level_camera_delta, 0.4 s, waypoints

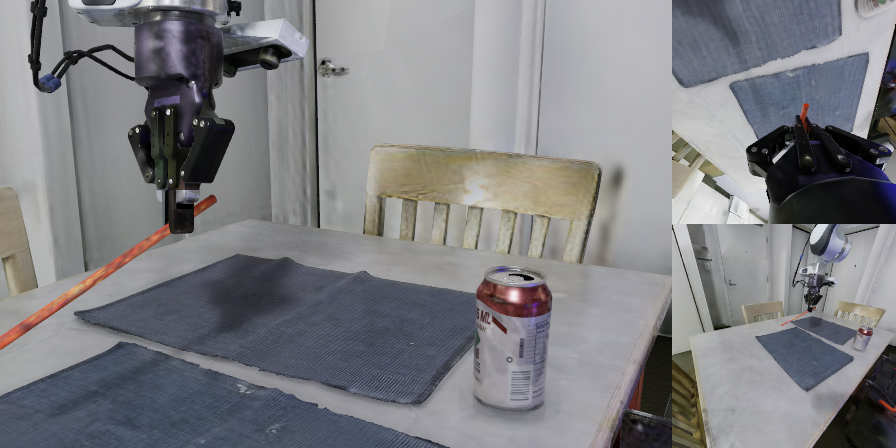R -136 147 631, -1 98 -20, 69 -14 -71, 8. Camera 323, 0 23 97, 100 0 0

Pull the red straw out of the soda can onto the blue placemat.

R443605506484472527492
